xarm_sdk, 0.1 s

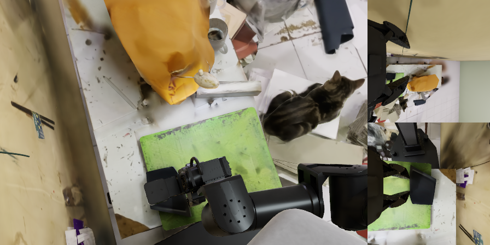R 276 -2 34, 4 17 -98, 99 -15 1, 41. L 485 228 660, 57 -9 -82, -16 -99 0, 92. Camera 212 38 1029, 23 -11 -97, -45 -89 0
right.set_servo_cartesian([276.2, -1.9, 34.5, 179.4, -10.1, 81.3])
right.set_gripper_position(381)
left.set_servo_cartesian([484.9, 228.4, 660.0, 179.8, -35.3, -8.9])
left.set_gripper_position(850)

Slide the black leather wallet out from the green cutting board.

right.set_servo_cartesian([274.5, 4.6, 33.4, 179.9, -10.3, 81.4])
right.set_gripper_position(380)
